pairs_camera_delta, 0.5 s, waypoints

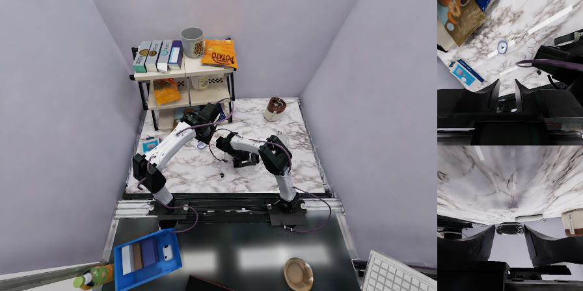R 191 73 1002, 50 33 80, -4 -91 40, 69. L -74 -31 876, 6 6 100, 90 43 -8, 31. Camera 964, 0 -49 -87

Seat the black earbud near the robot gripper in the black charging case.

R: position x=+14 y=+28 z=-14 rotation rx=-11.6 ry=+4.4 rz=+26.1 grip=-41 | L: position x=+28 y=+23 z=+3 rotation rx=-1.3 ry=+3.9 rz=+4.4 grip=-1
